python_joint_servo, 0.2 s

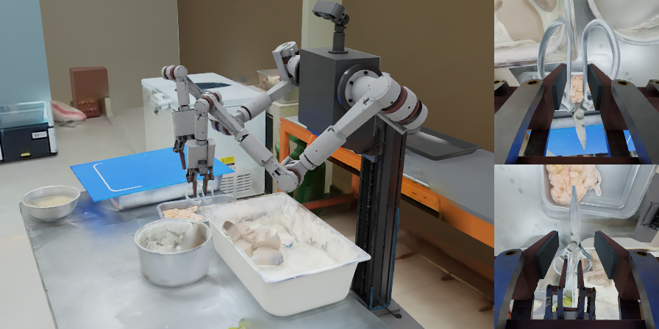R joints 158 -109 -94 -63 7 132 109, 518 -57 266, -4 14 -99, -100 -9 3, 45. L joints -126 -114 121 -90 -15 123 -135, 516 44 206, -1 -23 -97, 100 -4 0, 25. Camera 943 1677 915, -32 -88 -34, -94 34 0
right.servo_j([2.760, -1.895, -1.642, -1.108, 0.124, 2.307, 1.894])
right.gripper.move(0.045)
left.servo_j([-2.201, -1.982, 2.109, -1.564, -0.254, 2.147, -2.358])
left.gripper.move(0.025)

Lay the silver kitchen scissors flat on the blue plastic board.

right.servo_j([2.710, -1.903, -1.660, -1.105, 0.118, 2.258, 1.896])
right.gripper.move(0.046)
left.servo_j([-2.221, -1.933, 2.161, -1.565, -0.351, 2.120, -2.427])
left.gripper.move(0.010)
